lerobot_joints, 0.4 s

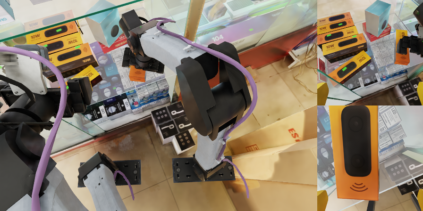R joints 29 111 82 -44 5 38, 378 35 561, 29 7 -95, -15 -98 -12, 93. L joints 40 39 65 -65 32 25, 190 206 798, 84 2 -54, 1 -100 -2, 93. Camera -1 -1 1137, 35 -2 -94, -4 -100 1
{"right_j1.pos": 29.2, "right_j2.pos": 110.7, "right_j3.pos": 81.7, "right_j4.pos": -44.2, "right_j5.pos": 4.7, "right_j6.pos": 38.3, "right_grip.pos": 100, "left_j1.pos": 39.7, "left_j2.pos": 39.1, "left_j3.pos": 65.0, "left_j4.pos": -65.1, "left_j5.pos": 31.7, "left_j6.pos": 24.6, "left_grip.pos": 100}

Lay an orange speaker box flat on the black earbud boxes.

{"right_j1.pos": 25.8, "right_j2.pos": 122.6, "right_j3.pos": 96.7, "right_j4.pos": -49.3, "right_j5.pos": 0.1, "right_j6.pos": 35.2, "right_grip.pos": 100, "left_j1.pos": 39.7, "left_j2.pos": 39.1, "left_j3.pos": 65.0, "left_j4.pos": -65.1, "left_j5.pos": 31.7, "left_j6.pos": 24.6, "left_grip.pos": 100}
